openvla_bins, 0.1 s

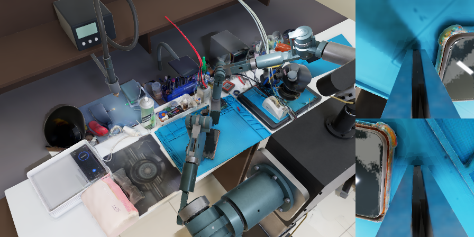R 166 23 1422, -4 70 71, 9 -70 70, 0. L 102 178 1297, 21 60 77, 25 -79 55, 0. Camera 1146, 0 -63 -78

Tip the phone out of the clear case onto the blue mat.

128 129 129 127 127 128 0 128 128 129 128 128 128 0
